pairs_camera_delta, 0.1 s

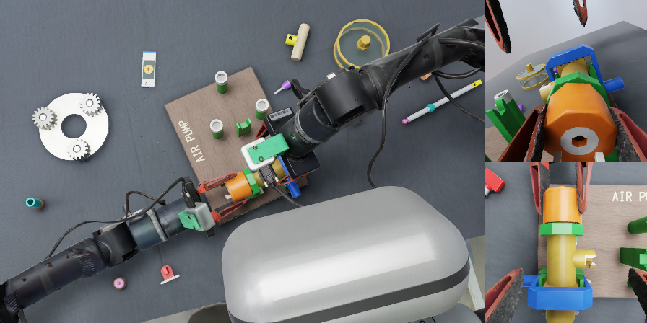R 53 -7 902, -39 33 86, -43 -89 15, 74. L -12 48 962, 90 -42 8, 39 89 22, 43. Camera 1037, 0 -17 -98

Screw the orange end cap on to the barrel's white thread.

R: position x=+0 y=+0 z=+0 grip=+1 | L: position x=+5 y=+2 z=+1 rotation rx=+7.7 ry=-3.3 rz=+1.0 grip=-43
